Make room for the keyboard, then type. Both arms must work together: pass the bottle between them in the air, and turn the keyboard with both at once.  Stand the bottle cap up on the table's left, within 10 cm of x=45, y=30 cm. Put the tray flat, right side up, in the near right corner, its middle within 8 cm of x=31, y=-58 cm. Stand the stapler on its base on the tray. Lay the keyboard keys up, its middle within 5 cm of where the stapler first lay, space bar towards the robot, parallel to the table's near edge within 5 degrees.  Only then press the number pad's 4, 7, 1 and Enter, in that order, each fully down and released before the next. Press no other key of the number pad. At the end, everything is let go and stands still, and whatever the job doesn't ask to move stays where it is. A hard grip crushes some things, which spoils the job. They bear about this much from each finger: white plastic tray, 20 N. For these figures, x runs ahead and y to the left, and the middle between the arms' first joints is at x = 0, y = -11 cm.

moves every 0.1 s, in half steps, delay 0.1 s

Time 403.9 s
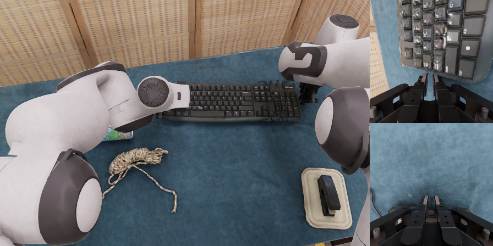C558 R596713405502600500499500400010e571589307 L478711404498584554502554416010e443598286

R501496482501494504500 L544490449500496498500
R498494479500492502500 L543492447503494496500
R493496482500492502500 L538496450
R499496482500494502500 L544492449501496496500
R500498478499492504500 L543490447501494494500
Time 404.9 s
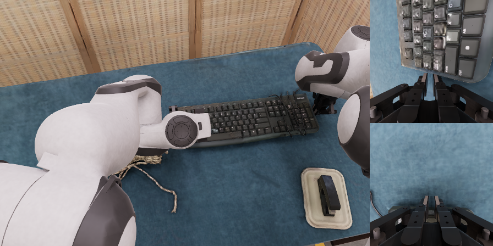C558 R606713395502600500511500401010e575584302 L489711380491584554511554417010e456585276

R492496476499494504500 L537492456503496496500
R493498474499494504500 L538494452
R494498478 L536494460500498498500
R487500483500496502500 L530494471
R485500485 L528496473501498496500
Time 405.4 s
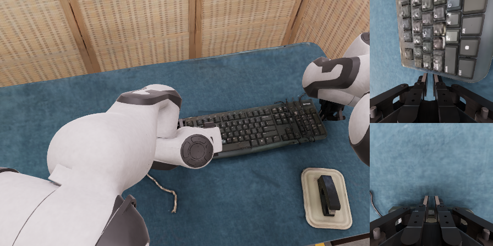C558 R609713390502600501515501401010e576582300 L493711369489584554514555418010e460580270

R488500486 L529494477
R488500488497498504500 L528492483
R483504491 L523498488
R481508492 L520502490
R483510493 L522506490
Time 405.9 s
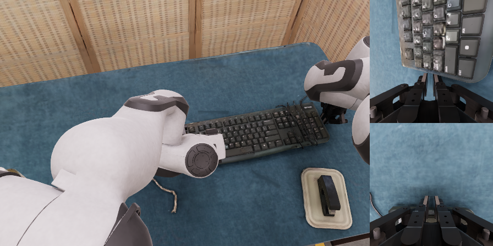C558 R610714388502600500516500401010e577581299 L495712365488583554516555418010e461579268

R485508495500498502500 L526504493501500496500
R484506497 L523502496
R482508499 L522502500
R482506499 L522502500
R482502499 L522500500
